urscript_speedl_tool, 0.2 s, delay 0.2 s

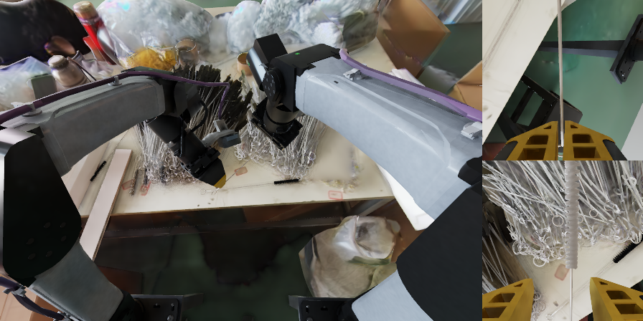R 60 418 317, -2 94 33, 69 25 -68, 40. L -64 439 200, 54 75 -39, 49 -65 -58, 1. Camera 570, -3 87 50, 100 4 0

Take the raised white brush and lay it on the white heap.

speedl(in_tool([-0.001, 0.000, -0.004, 0.03, 0.00, 0.00]), a=5) # right
rq_move(146) # right
speedl(in_tool([0.000, 0.000, 0.000, 0.00, 0.00, 0.00]), a=5) # left
rq_move(255) # left
